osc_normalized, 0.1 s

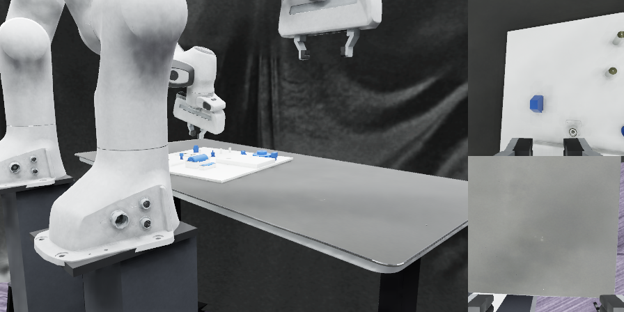R 335 -386 300, 0 0 -100, 0 -100 0, 78. L 505 217 78, 10 28 -95, 17 -95 -27, 22. Camera -312 -802 235, 69 70 -18, 72 -70 0

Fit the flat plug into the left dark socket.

[0.000, 0.000, 0.000, 0.000, 0.000, 0.000, -1.00, 0.025, 0.032, 0.000, -0.102, 0.024, -0.004, 0.39]
